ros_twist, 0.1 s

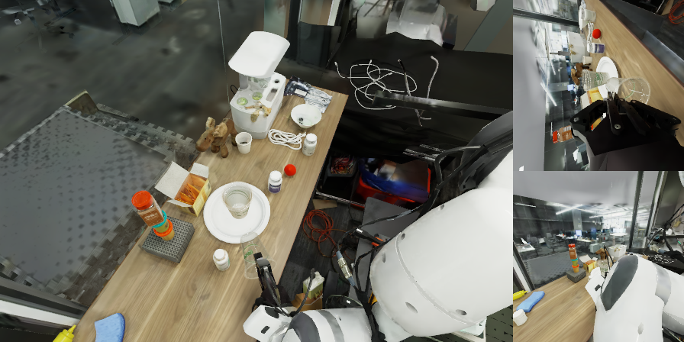R 472 158 106, 60 -70 -39, -25 29 -92, 2. Camera 387 364 835, 23 -52 -82, -91 -41 0

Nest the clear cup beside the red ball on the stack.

twist: {linear: {x: 0.004, y: -0.001, z: 0.053}, angular: {x: 0.10, y: 0.13, z: 0.27}}
gripper: {position: 0.000}
